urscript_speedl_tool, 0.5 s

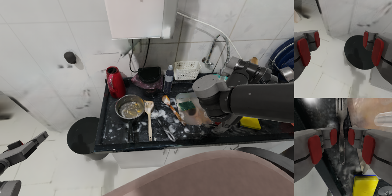R 419 769 393, 0 100 0, 26 0 97, 33. L -636 752 311, -32 68 66, 90 0 44, 106. Base. Head -24 52. Camera 777, 0 78 63, 100 0 0

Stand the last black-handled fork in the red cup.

speedl(in_tool([0.000, 0.001, 0.005, 0.00, 0.00, 0.00]), a=5) # right
rq_move(214) # right
speedl(in_tool([0.000, 0.000, 0.000, 0.00, 0.00, 0.00]), a=5) # left
rq_move(0) # left
set_base([0.000, 0.000, 0.000])
set_head([0.00, 0.00])
